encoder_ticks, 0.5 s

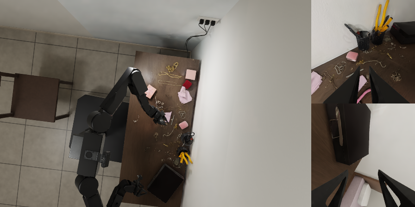R joints -59 61 112 -123 11 -32 76, 379 -284 147, 86 -23 -46, 42 -21 88, 69. L joints 59 -63 -100 110 70 23 5, 444 240 133, 79 -44 -42, -51 -86 -7, 21. Camera 283 426 2003, 3 -3 -100, 98 20 2
1377,2746,3319,654,2175,1688,2910,69,2718,1327,910,3300,2842,2310,2107,21

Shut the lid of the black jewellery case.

1369,2750,3320,654,2165,1691,2909,70,2718,1327,910,3300,2842,2310,2107,22
